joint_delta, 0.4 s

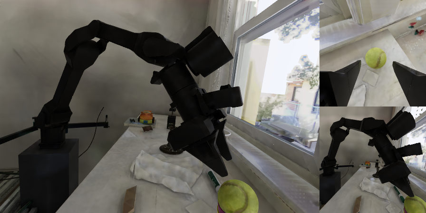R joints -45 124 107 -35 0 0, 403 -399 124, 43 -43 -79, -70 -71 0, 63. Camera 217 -619 248, 27 95 -14, 96 -26 8

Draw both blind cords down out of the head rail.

R509497506500503501499
